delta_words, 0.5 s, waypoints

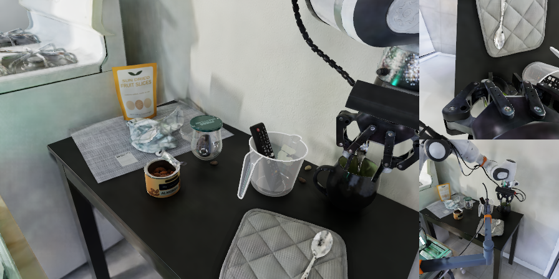R 278 299 404, -4 100 7, -82 -7 56, 44. Camera 474, 1 52 85, 100 -3 0

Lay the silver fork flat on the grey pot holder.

R right 59 up 23 away 92 tipaway 26 ccw 12 tipright 17 open 1
